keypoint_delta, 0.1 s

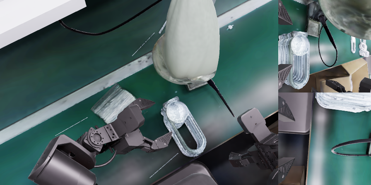R 310 1000 124, -9 98 18, 83 -2 55, 82. L 59 907 191, 65 64 40, 49 5 -87, 86. Camera 1051, 0 96 28, 100 0 0

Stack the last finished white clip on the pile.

R500500500500500500500500500 L486496489502498496499498504
